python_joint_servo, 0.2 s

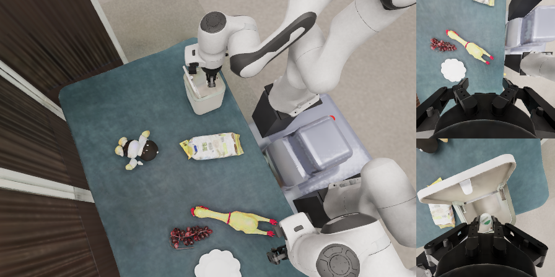R joints -8 -30 -17 -166 -12 137 -40, 307 -376 172, 1 0 -100, -33 -94 -1, 28. L joints 0 -40 0 -155 0 113 44, 326 247 290, -2 1 -100, -100 0 2, 85. Camera 517 83 1141, -11 -25 -96, -92 38 1
right.servo_j([-0.137, -0.516, -0.295, -2.893, -0.202, 2.391, -0.691])
right.gripper.move(0.028)
left.servo_j([-0.008, -0.700, -0.003, -2.697, 0.005, 1.978, 0.771])
left.gripper.move(0.085)

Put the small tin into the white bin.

right.servo_j([-0.132, -0.475, -0.309, -2.851, -0.202, 2.386, -0.722])
right.gripper.move(0.000)
